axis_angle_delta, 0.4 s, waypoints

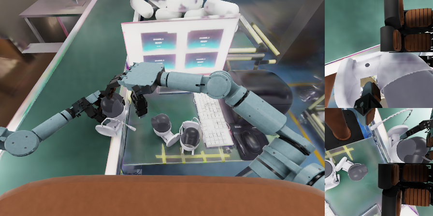R 395 111 287, -17 -2 -99, -71 -69 14, 123, tips -78 -50 122, -114 -187 106, -92 -203 99, -14 -81 60, 5 -91 52. L 422 213 191, -40 -64 -65, 91 -23 -34, 82, tips -68 65 112, -94 165 114, -68 172 112, -12 82 61, 8 91 52. Base. Camera 62 3 692, 62 2 -79, 1 -100 -1

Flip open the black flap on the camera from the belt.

right position: 0.4 -0.2 0.1; thumb: 0.1 0.0 0.0; middle: 0.0 0.1 0.0; ring: 0.0 0.0 0.0
left position: 0.0 0.0 0.0; rotation: -0.63 -0.48 -0.62 0.1; gripper: 3.6; thumb: 0.0 0.0 0.0; index: 0.0 0.0 0.0; middle: 0.0 0.0 0.0; ring: 0.0 0.0 0.0
base: 0.0 0.0 0.0
